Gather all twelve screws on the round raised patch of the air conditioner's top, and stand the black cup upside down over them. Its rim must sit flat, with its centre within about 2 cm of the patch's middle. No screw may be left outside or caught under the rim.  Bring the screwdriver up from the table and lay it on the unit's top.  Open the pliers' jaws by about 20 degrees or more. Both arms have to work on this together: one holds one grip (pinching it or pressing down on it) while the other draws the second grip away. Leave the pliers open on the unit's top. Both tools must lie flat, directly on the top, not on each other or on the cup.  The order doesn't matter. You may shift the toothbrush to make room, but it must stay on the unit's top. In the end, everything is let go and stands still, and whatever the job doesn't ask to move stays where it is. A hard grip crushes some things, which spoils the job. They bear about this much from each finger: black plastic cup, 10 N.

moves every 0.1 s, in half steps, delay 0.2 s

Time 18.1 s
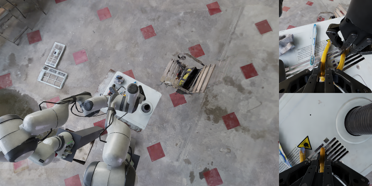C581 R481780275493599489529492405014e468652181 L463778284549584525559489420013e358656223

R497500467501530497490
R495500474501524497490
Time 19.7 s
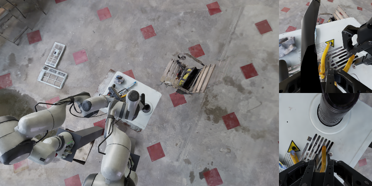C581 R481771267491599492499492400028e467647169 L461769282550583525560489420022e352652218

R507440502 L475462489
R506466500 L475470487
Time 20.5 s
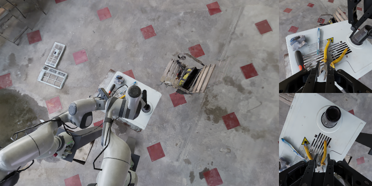C581 R482751269491599491499491400028e467645162 L450754276549583525559489420022e349646188

R504486499 L490498501e492498501
R501502496 Le494496515
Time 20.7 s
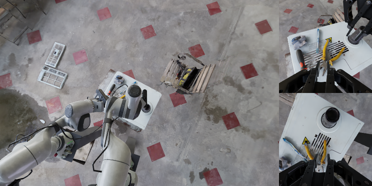C581 R483749269491599491499491400028e467645162 L447752275549583525559489420022e349646182

R501504497
hold
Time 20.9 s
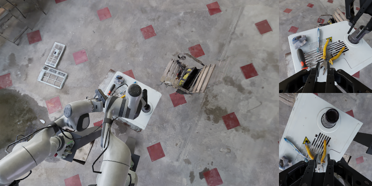C581 R483748269491599491499491400028e467645162 L447752275549583525559489420022e348646182

hold
hold
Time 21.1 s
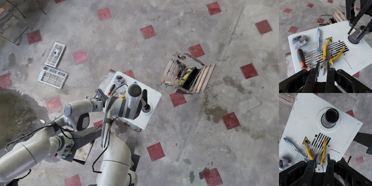C581 R483748269491599491499491400028e467645162 L447752275549583525559489420022e348646183

hold
hold
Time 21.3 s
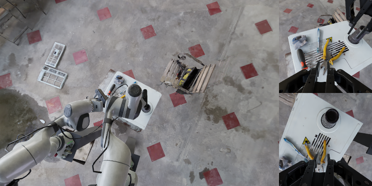C581 R483748269491599491499491400028e467645162 L447752275549583525559489420022e348646183

hold
hold
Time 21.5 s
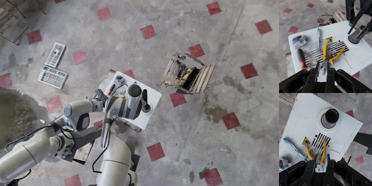C581 R483748269491599491499491400028e467645161 L447752275549583525559489420022e348646183

hold
hold
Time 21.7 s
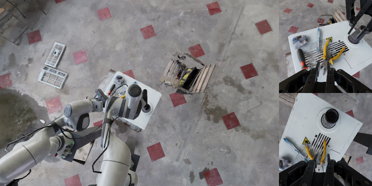C581 R483748269491599491499491400028e467645161 L447752275549583525559489420022e348646183

hold
hold
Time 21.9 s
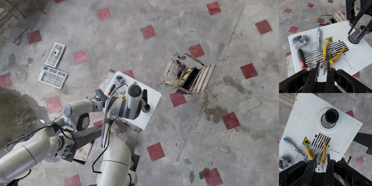C581 R483748269491599491499491400028e467645161 L447752275549583525559489420022e348646183

hold
hold
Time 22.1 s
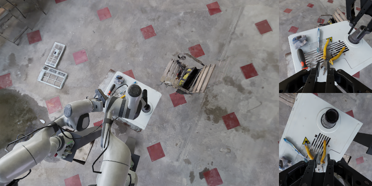C581 R483748269491599491499491400028e467645161 L447752275549583525559489420022e348646183

hold
hold
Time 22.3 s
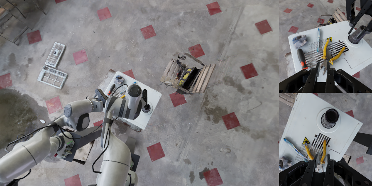C581 R483748269491599491499491400028e467645161 L447752275549583525559489420022e348646183

done
